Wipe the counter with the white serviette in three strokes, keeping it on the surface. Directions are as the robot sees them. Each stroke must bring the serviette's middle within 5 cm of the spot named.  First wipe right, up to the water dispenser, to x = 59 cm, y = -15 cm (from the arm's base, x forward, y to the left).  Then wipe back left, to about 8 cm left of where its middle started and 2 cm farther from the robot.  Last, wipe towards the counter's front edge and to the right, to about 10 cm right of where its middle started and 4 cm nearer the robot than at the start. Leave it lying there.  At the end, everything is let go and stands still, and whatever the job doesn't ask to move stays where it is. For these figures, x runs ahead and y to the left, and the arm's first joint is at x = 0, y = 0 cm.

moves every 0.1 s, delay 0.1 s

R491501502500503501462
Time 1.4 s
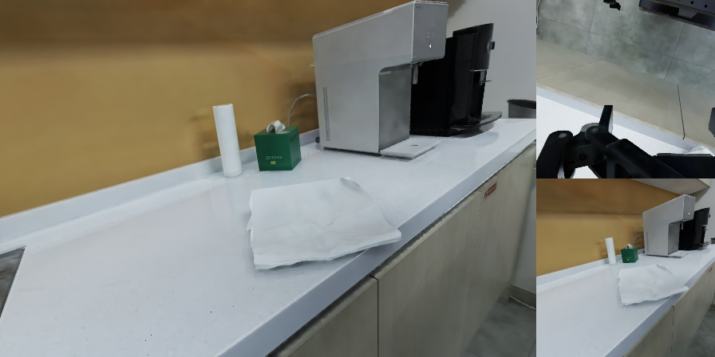C518 R584509327521597514438524426084e642419224

R483502504500505502462
R468505507499510503465
R456507510499513504475
R457507510499512504485
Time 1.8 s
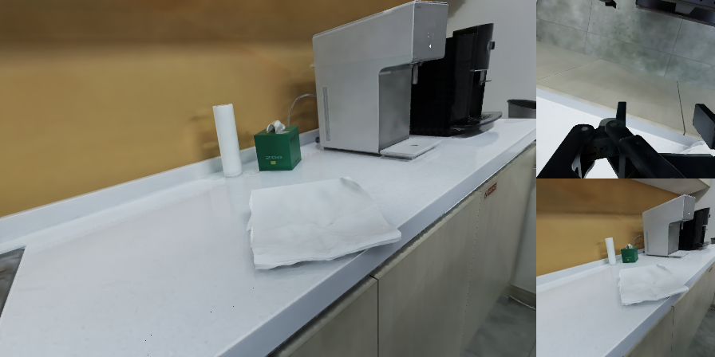C518 R581510327520597514434523429057e640418226

R454509511498513504495
R452511512498515504500
R457509511498513504500
R454512512498514504500
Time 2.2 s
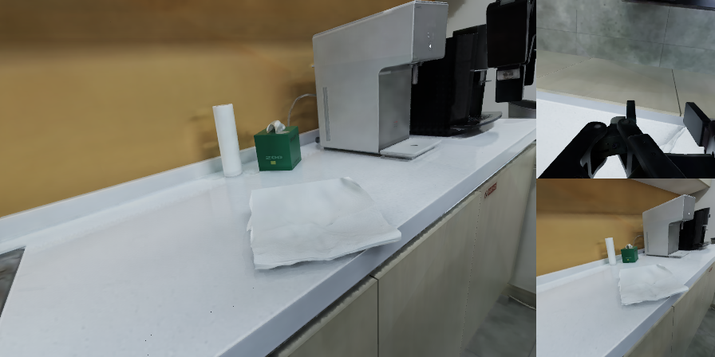C518 R569512330517598511425520437046e633412235

R453514512498515505500
R457513511499513504500
R455515512498514504500
R454516513498515505500
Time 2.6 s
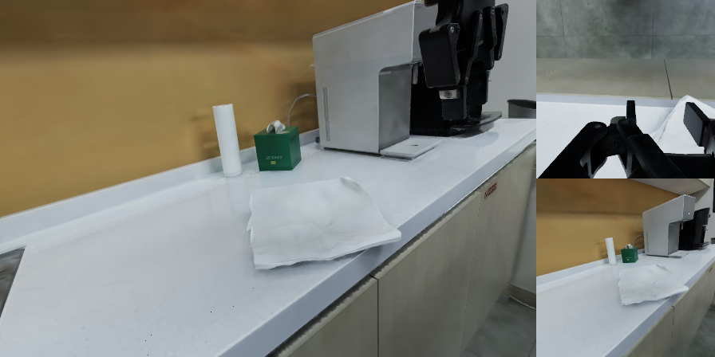C518 R558516332515599508417517447046e625409244

R457515512498514505500
R456518513498514505500
R455520513499515504500
R457520512499514504500
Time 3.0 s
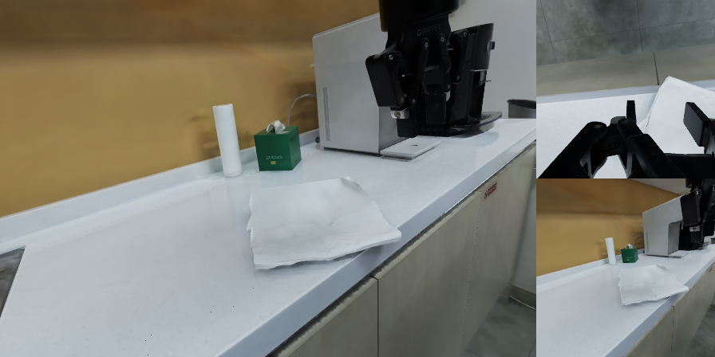C518 R546520334512599505410513458046e618407254

R456522512498514504500
R455524513498514505500
R457523513498514505500
R456525513498514505500
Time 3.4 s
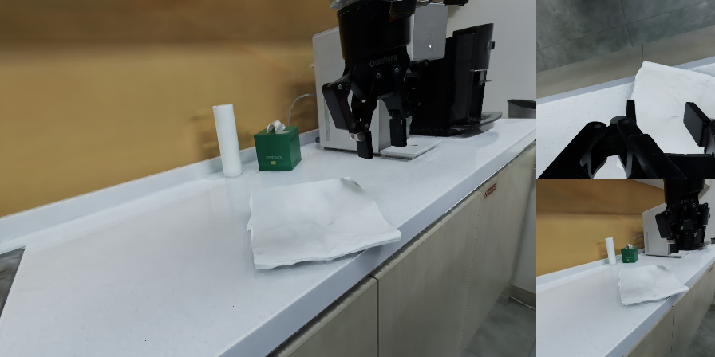C518 R535527337509600503405509469046e610408263

R456526513498514505500
R458525512498514505500
R468519510499511503500
R472517509499509503500
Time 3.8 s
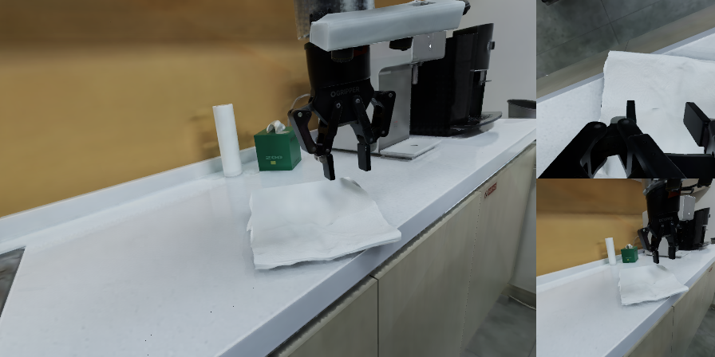C518 R524534339505600501402505481046e603410273

R475514508499508503500
R477512508500507502500
R479511507500507502500
R482510506500506502500
